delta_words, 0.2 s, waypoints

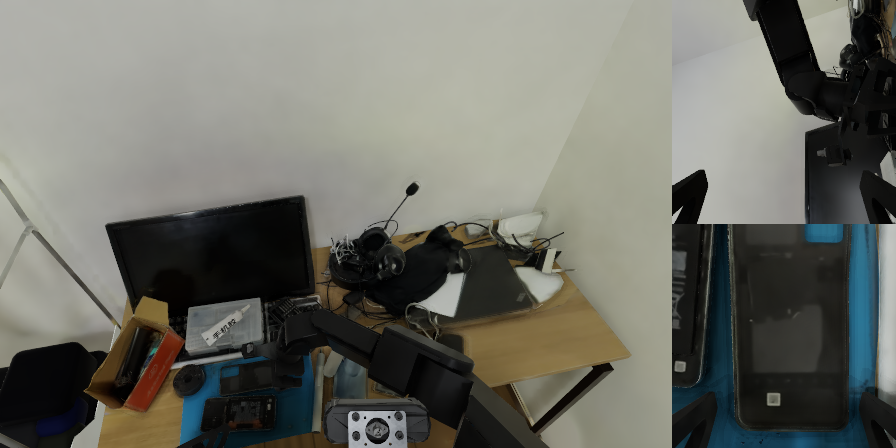R -147 928 407, -35 93 -6, -15 1 99, 87. L -229 802 230, 68 -27 68, -2 92 38, 94. Camera 946, -1 72 69, 100 1 0

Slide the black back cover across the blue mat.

R left 1 down 8 away 2 tipaway 1 tipright 1 open 1 L right 0 close 1
